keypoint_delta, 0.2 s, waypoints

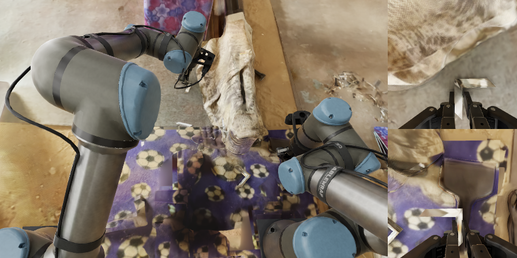R 389 799 289, 6 100 -4, 100 -6 5, 11. L 30 852 653, -3 100 3, -33 1 -94, 19. Camera 872, 7 89 44, 100 -8 0

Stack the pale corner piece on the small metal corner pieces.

R438500472517499505493499490 L502498500498501496502500506
